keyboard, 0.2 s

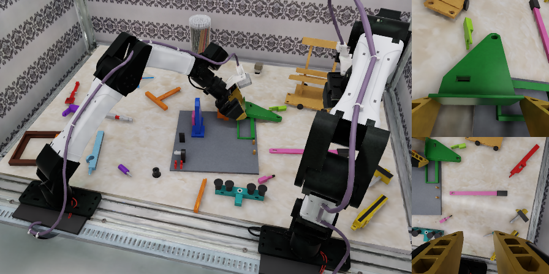R 301 507 614, 3 91 41, 100 -1 -5, 34. L 111 728 869, 75 64 -16, -1 -22 -97, 92. Camera 755, 0 70 71, 100 1 0

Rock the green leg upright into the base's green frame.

L> d2 f2 s1
